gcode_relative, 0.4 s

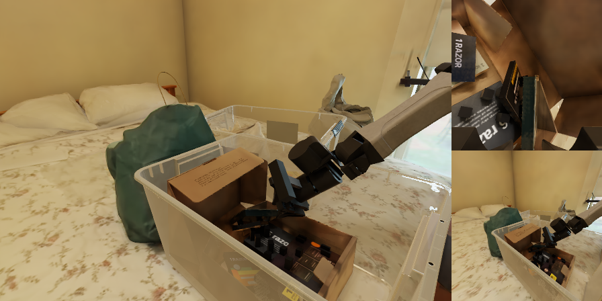R 403 303 29, 64 31 -71, 75 -46 48, 37. Camera 107 766 449, 67 -61 -42, -67 -74 0

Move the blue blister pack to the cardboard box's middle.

G91 G1 X8.2 Y3.9 Z-10.6 A-0.1 B0.0 C0.1 S37.1
